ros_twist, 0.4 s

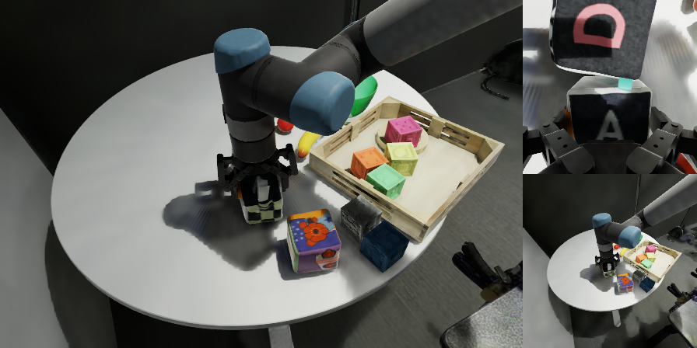R 542 407 60, 0 -1 -100, -30 -95 1, 85. Camera 134 550 547, 66 -24 -72, -42 -91 -8

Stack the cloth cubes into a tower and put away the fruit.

twist: {linear: {x: 0.000, y: 0.000, z: 0.007}, angular: {x: 0.01, y: -0.01, z: 0.00}}
gripper: {position: 0.045}
